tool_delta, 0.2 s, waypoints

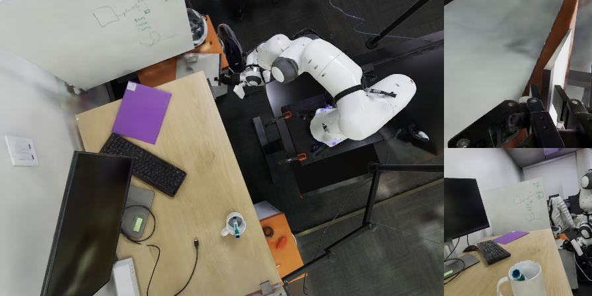R -31 1338 559, -91 39 12, -38 -92 4, 21. Camera 1126, 0 100 9, 100 0 0

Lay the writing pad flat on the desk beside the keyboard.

R500526477487500502479
